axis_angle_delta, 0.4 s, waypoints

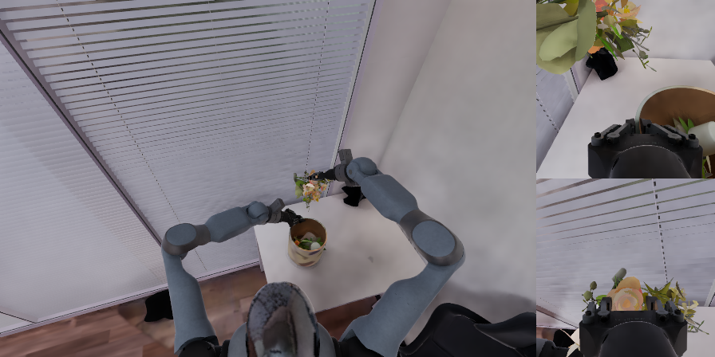R 702 -194 385, 53 46 -71, 37 -88 -30, 53. L 598 -156 184, 24 -76 -61, -95 -30 0, 10. Camera -70 13 1240, 67 0 -74, -2 -100 -3

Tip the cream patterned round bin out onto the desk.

right position: 1.9 0.0 -5.1; rotation: -0.27 -0.04 0.96 10.5; gripper: 1.4
left position: -4.0 -2.2 -0.7; rotation: 0.00 -0.03 -1.00 12.8; gripper: 0.0
